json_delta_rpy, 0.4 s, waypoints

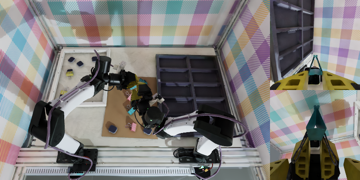R 270 6 238, 95 31 9, -1 32 -95, 68. L 306 8 239, 13 -93 -34, 3 -34 94, 17. Camera -167 10 960, 51 0 -86, 0 -100 -1

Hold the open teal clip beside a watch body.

{"right": {"position": {"x": 1.2, "y": -2.5, "z": -0.2}, "rotation": {"roll": -0.2, "pitch": 0.3, "yaw": -1.0}}, "left": {"grip": 0.02}}
